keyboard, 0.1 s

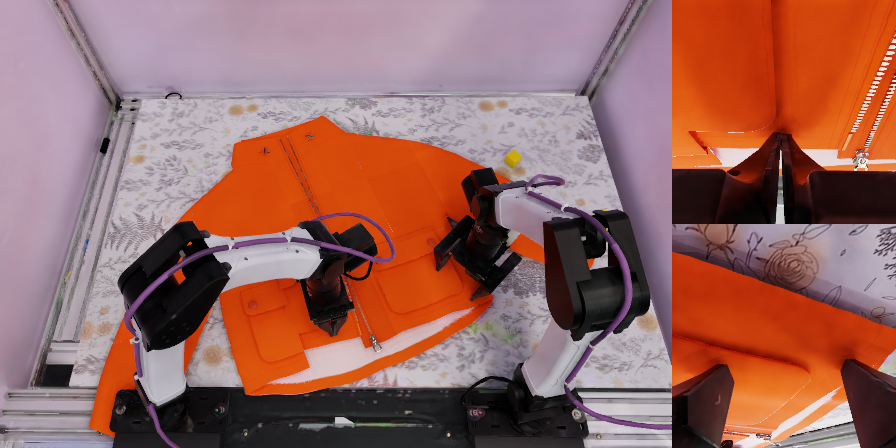R 224 949 422, -4 100 -1, 71 2 -70, 81. L -25 943 326, 1 100 -2, 96 -1 27, 0. Camera 971, -1 86 50, 100 2 0

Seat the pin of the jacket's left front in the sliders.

R> x1 L> w1
